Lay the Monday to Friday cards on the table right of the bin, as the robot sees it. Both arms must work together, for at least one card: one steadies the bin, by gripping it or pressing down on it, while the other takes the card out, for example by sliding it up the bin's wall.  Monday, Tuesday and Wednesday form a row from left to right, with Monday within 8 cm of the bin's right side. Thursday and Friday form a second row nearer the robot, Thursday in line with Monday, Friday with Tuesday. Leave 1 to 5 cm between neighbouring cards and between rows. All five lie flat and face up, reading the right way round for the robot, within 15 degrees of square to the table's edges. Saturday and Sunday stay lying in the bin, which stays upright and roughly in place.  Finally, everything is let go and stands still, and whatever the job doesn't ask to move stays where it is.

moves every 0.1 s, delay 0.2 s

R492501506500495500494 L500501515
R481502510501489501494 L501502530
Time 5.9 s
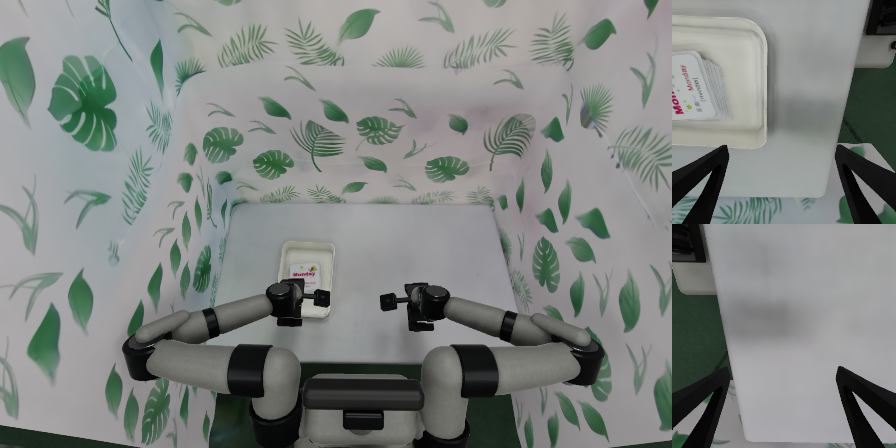C557 R550780353498600499501501600089e606693301 L462778357499600501498501400089e406692305

R474502514501486502500 L502502539500501500500
R479502507500489502500 L505502525
R481503509500489502494e490497515 L504502526
R477503510500487502494e488497517 L502503532500502499500e511505519
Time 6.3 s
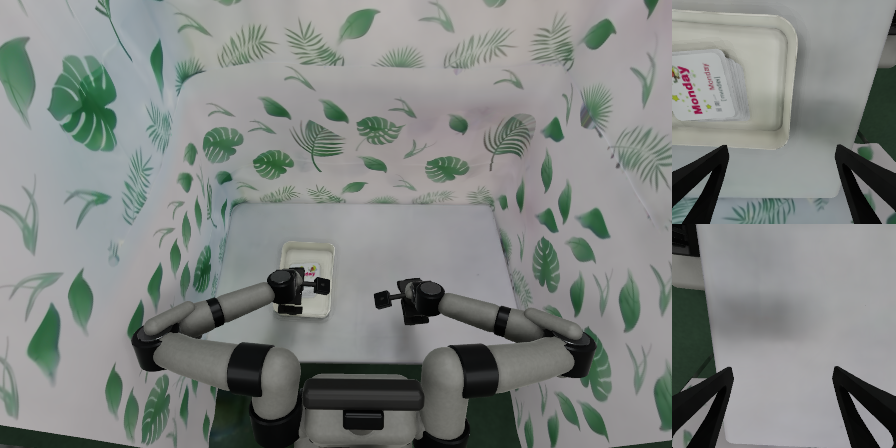C557 R545781358498600500490499599083e604694305 L461779367499600500499500400089e408694310

R474500516501486501495 L501503540e513507522
R478499509501489501500 L503501524
R479501509501489502494 L506502523499501500495
R478502512501487502494 L503505530499502500495
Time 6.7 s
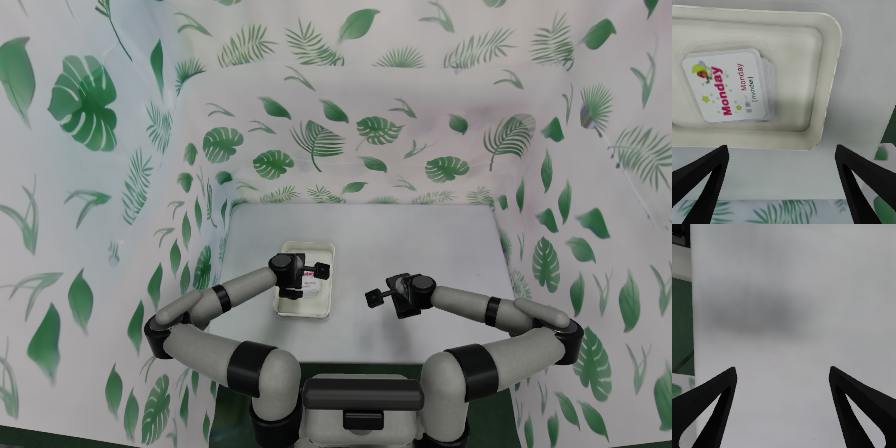C557 R539782362498600500475499597077e600695311 L461780379500600500498500400089e411697316

R475503514501486501495 L502505536
R471502513500484502491 L504505534
R470502517501483502494 L505508534499501500500
R474501515501486501500 L505507528
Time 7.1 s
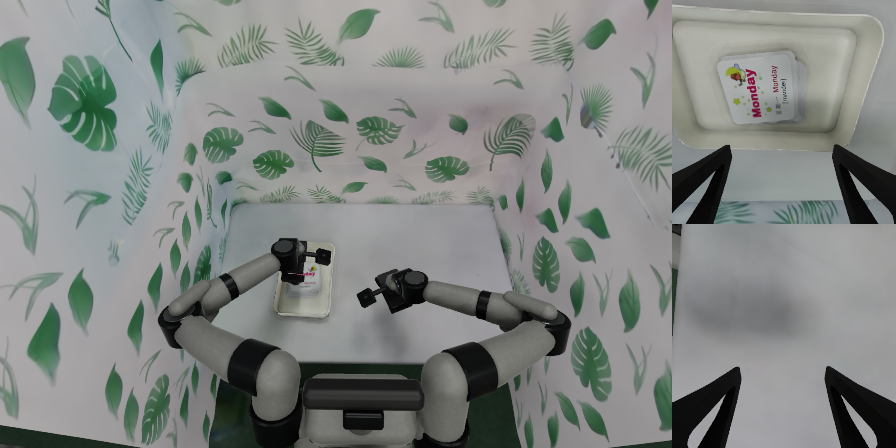C557 R532784367497600500461499592068e597697316 L462780391500600500497500400084e416700322

R472502513501485501492 L506509528499502499494
R469502516501482502494 L505511531498502499494
R474501513501486502495 L504509525499501500493
R473502512500485502492 L507510523499502500489
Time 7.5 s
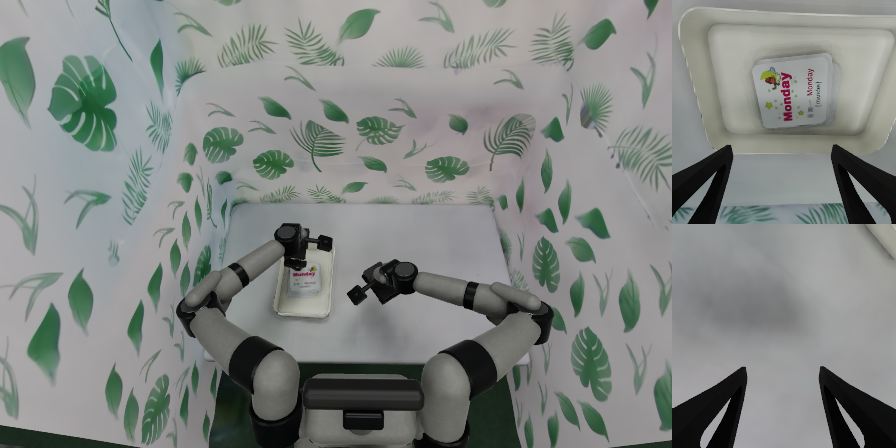C557 R524785374496600501443497582058e592701322 L463782404500600499496499400081e423704329

R469504514500482501494 L507513528499502500491
R475503513501487501500 L504511522
R473502508500487502493 L506511518499501499492
R475503509499486502494 L505512520499502499494
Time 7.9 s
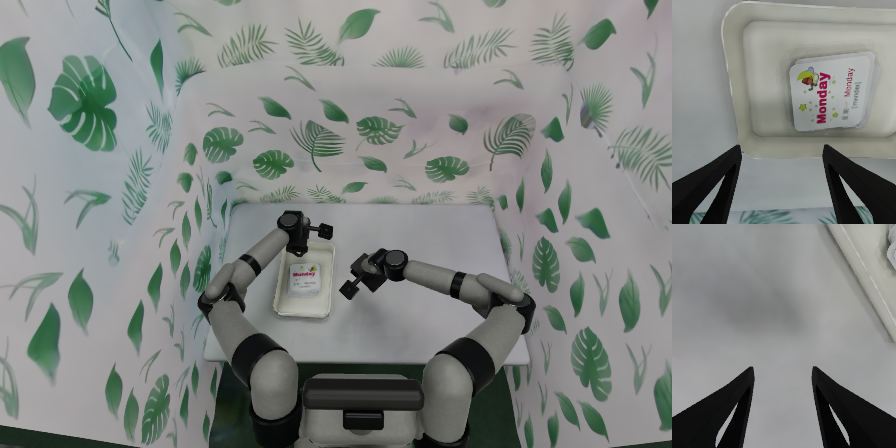C557 R515786381495600502428495570048e586704328 L463785415500600498495498400068e431709335

R477504512500487501495 L504513520499501500494
R481502503500491502500 L506510509
R484502502500492502494 L508508506499502499494
R485501504500492501494 L503508507499501500494
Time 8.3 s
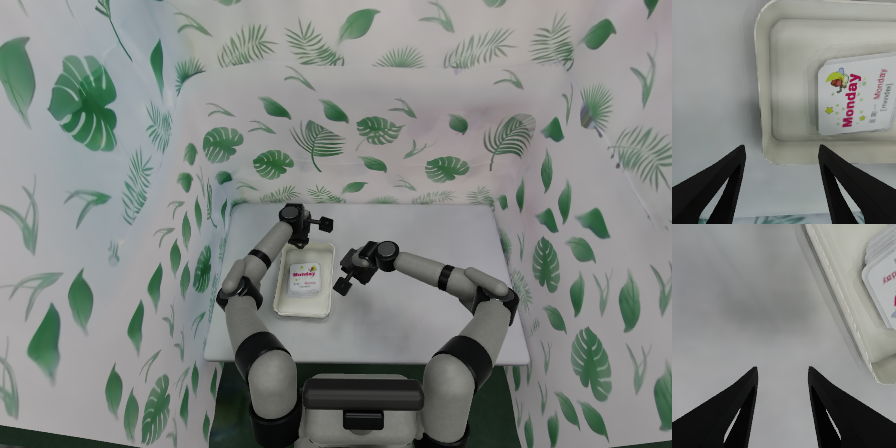C557 R508787386494600502419494558042e580707332 L464789423500600497494497400061e440712340

R487502506500493501495 L501508507499500500492
R484501501499493501500 L503509505499501500495
R488501501500494501500 L504507504e516498506
R490501500500495501500 L503506503e514497505
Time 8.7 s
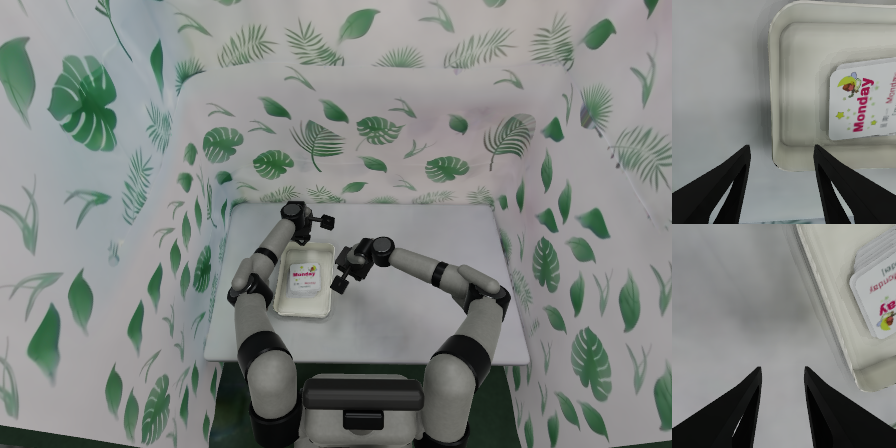C557 R504787389494600502414494551035e576708334 L464790426500600496494496400051e445713342

R490501500500496501500 L503505503
R490501501500496501500 L504501507
R490500500499495501500 L502502506
R491500500499496501500 L502503505
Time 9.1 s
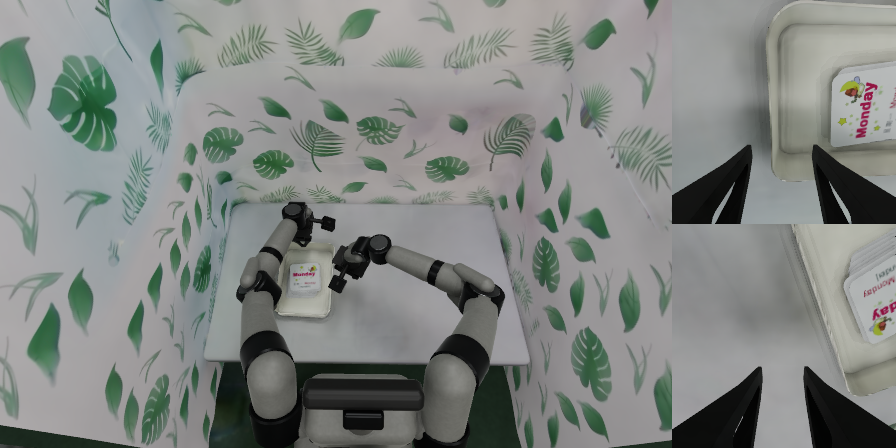C557 R502788390494600502412494547034e574709336 L465793426500600494493494400050e450713344

R493500499500497501500 L502503503
R494501497 L503503501
R495500497 L501503500
R495500496 L500502500
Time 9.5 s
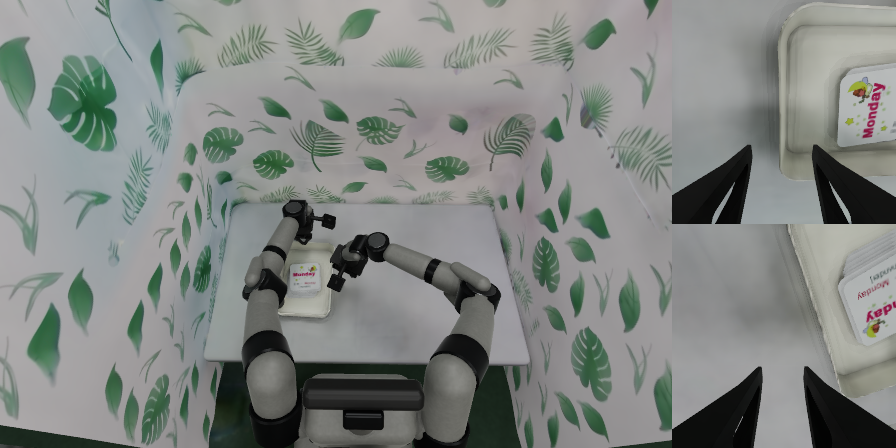C557 R501788391494600502411493545034e572710336 L465793428500600494493495400050e453712345

R495500496
R495500497
R497500498
R497500499
R498499500
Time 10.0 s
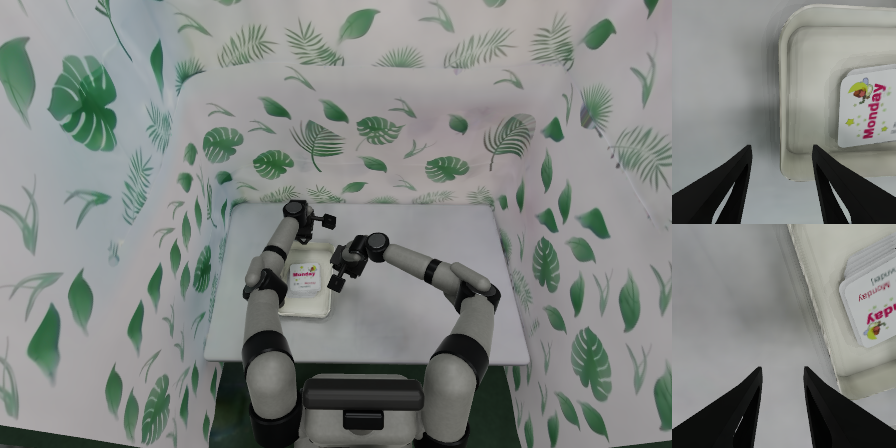C557 R501788391493600501410493544034e572710336 L465793428500600495493495400050e453712345

hold
hold
hold
hold
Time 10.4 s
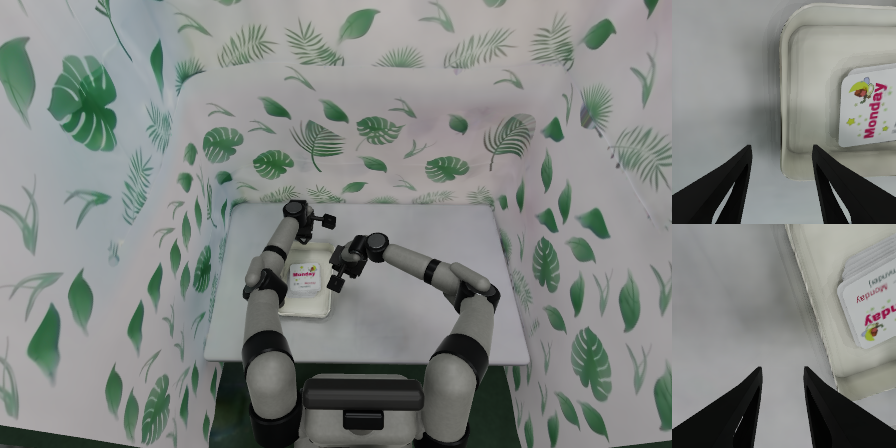C557 R500788391493600501410493544034e572710337 L465793428500600495493495400050e453713345

R490501499500494500500 L498515498499500500494
R480503497500487500500 L496530497499500500494
R483502498500490500500 L500529494499500499494
R485504499500491500500 L504526491498500499488
R484507500501488499500 L503519496499500499494
R482511500501486499494 L501515499500500500488
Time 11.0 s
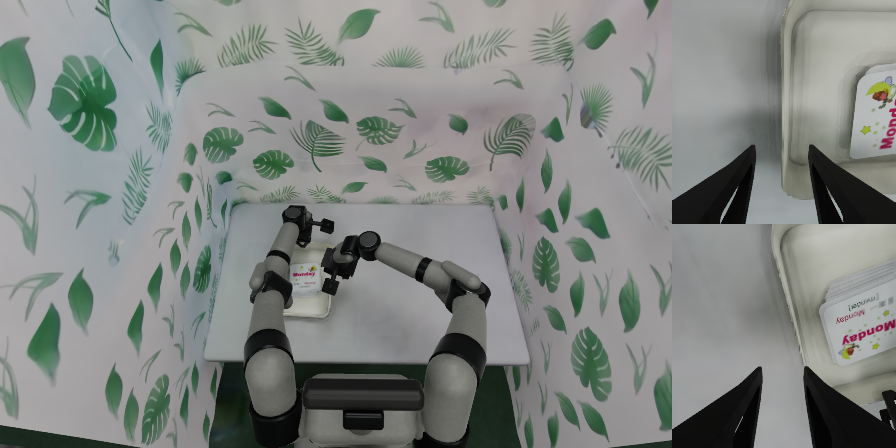C557 R493788390492600501405492530034e567712339 L464802428500600495493495400041e456717345

R477510497500484500494 L502515497499500500488
R480511500500486500500 L505511496498501499488
R481512500500487501500 L504505496498500499488
R482515499500487501500 L501502497499500500488
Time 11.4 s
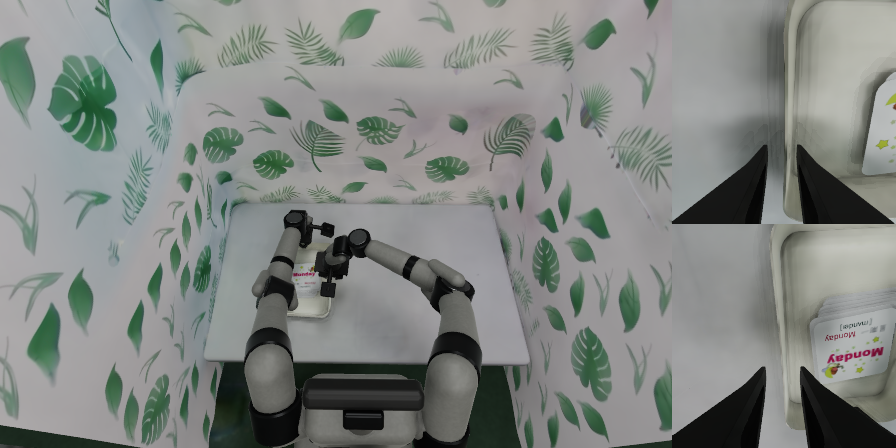C557 R488792390495600500401495510028e559714341 L464806428500600496494496400023e457722345

R485515499500489500500 L501501499500500500490
R489512499500492500500 L498500499500500500494
R492509499500494501500 L498500499499500500495
R495508501500496501500 L497499500500499500495
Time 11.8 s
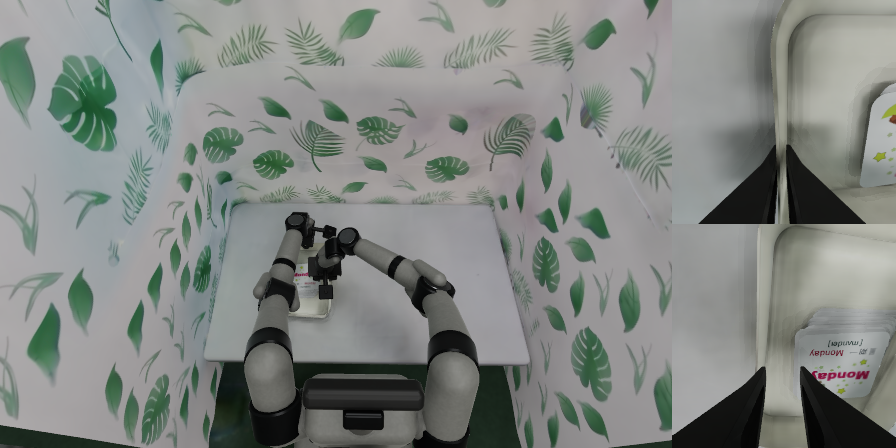C557 R482798390495600500400495493028e549717342 L466808427500600495492495400006e458723344

R497509501500497500500 L498501500500499500495
R496508500500497500500 L501501501501501500504
R496506499500497501500
R497505500
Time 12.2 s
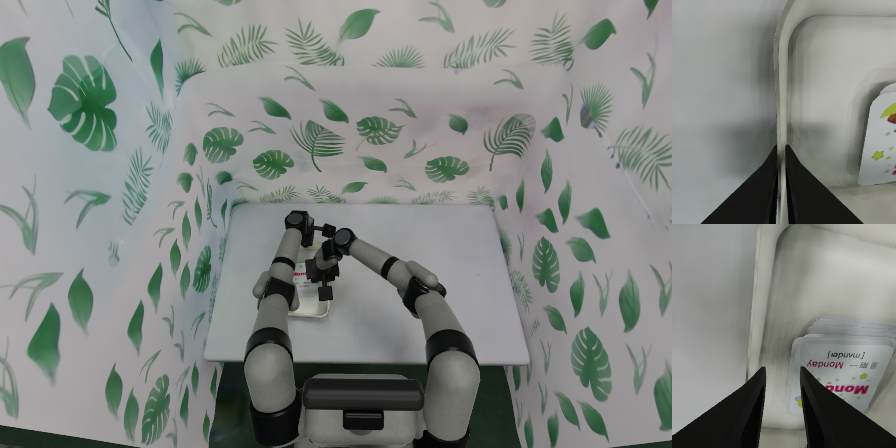C557 R480801391495600500401495487028e545718342 L465807427500600495493495400005e458723344

R498505500499498500500 Le503496502
R498506500 Le503496502
R497504499500498501500
R498502500 L502499500
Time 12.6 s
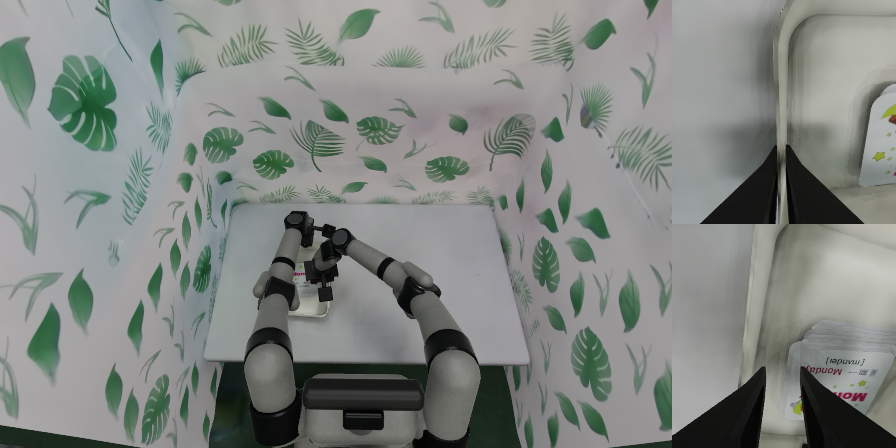C557 R479803391495600500402495483028e542719342 L464807427500600495493495400005e458722345

hold
hold
hold
hold
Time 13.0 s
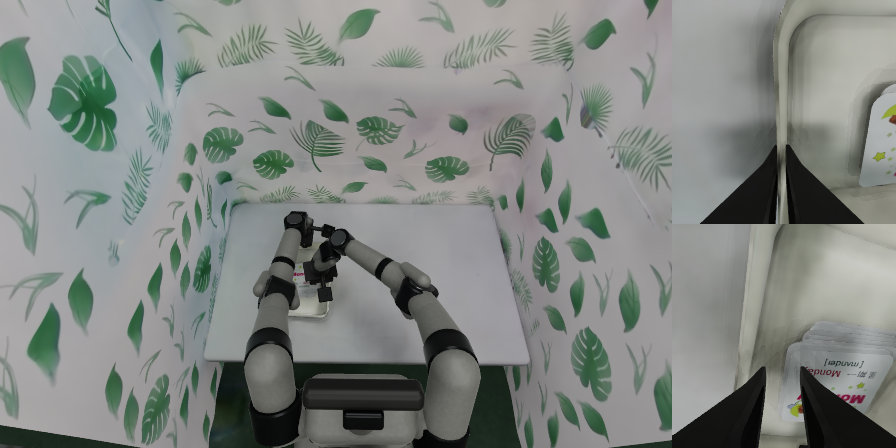C557 R479804391494600500402494482028e541719342 L464807427500600495493495400005e458722345

hold
hold
hold
R497499497501500499500
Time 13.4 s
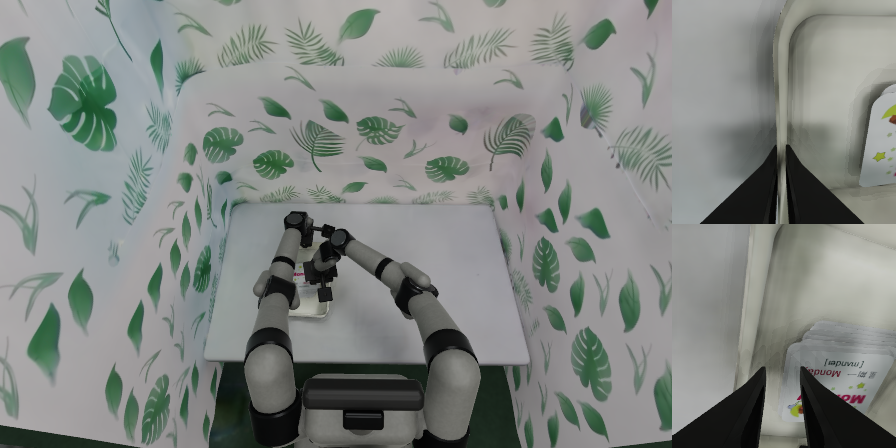C557 R479804391494600500402494482028e541719342 L464807427500600495493495400005e458721345

R494496494502500498500
R492496495
R495498498503501498500
R496506500
R496512500
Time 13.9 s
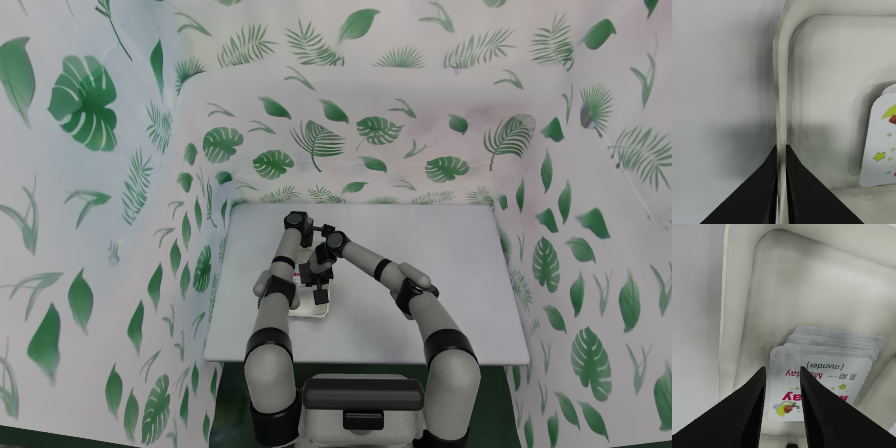C557 R475803389494600501402494481028e541719342 L464807427500600495493495400005e458721345

R499512501
R496508498
R497502501500500502494
R497501501499500503494
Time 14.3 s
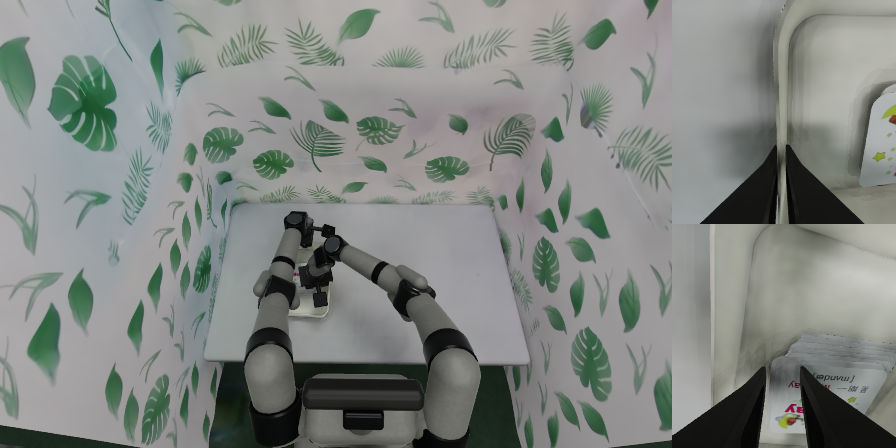C557 R475806389497600502402497482028e539721342 L464807427500600495493495400005e458721345

R493501501499500503493
R487501501499500504500
R482501499499500505500
R482501498498500504500
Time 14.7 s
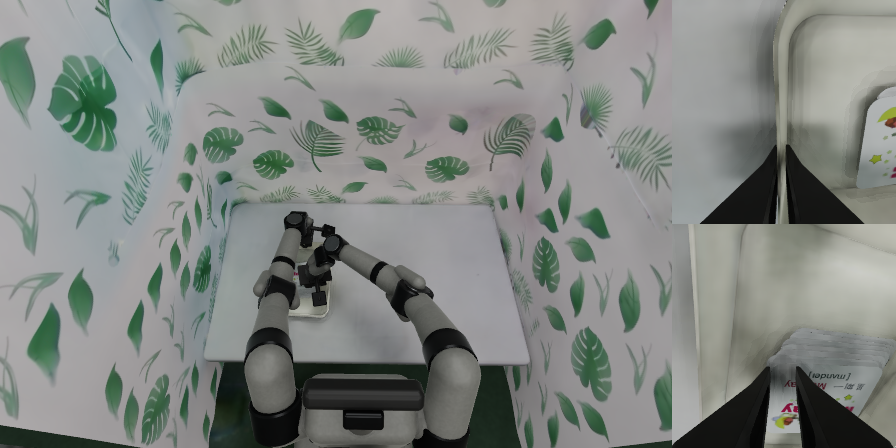C557 R473806390492600502402493482020e538721342 L464807427500600495493495400005e458721345

R484501495499503502500
R485501492500506501500
R486501492500509501500
R492502495500510499500
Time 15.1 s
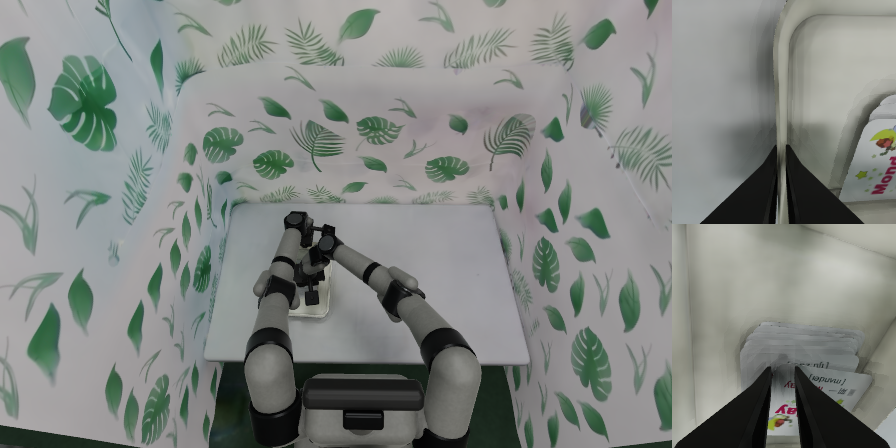C557 R465806389486599501402487484019e534721341 L464807427500600495493495400005e458721345

R498503497500506498500
R498501498
R500499500
R501498501
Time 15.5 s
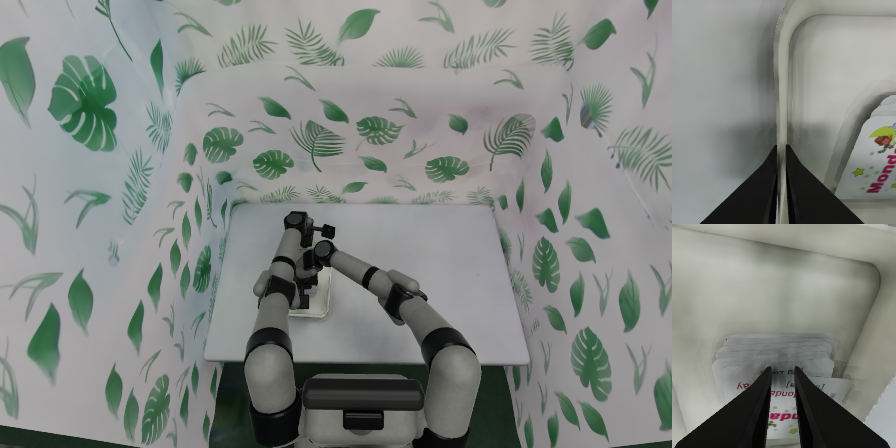C557 R462806387486599502401486493019e535723341 L464807427500600495493495400005e458721345

R502496501
R502495501
R500493501
R503494503
